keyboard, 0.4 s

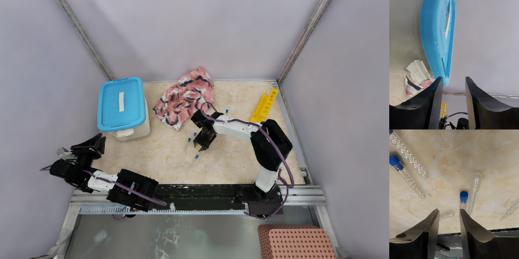R -4 797 334, -17 98 7, 78 18 -60, 25. L -446 644 323, -5 7 100, 1 -100 7, 28. Camera 859, -3 87 48, 100 3 0

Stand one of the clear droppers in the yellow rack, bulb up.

R> a5 f1 s5 k3 e2 x1
